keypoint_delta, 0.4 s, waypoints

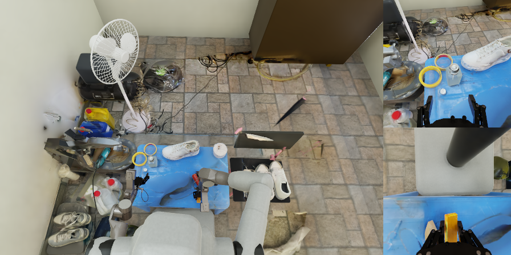R 60 1360 181, -14 95 -29, -99 -13 4, 24. L -285 1216 299, 12 58 81, 99 -1 -14, 70. Camera 1410, 1 89 45, 100 -1 0

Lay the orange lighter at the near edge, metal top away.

R497519498478496497525503495
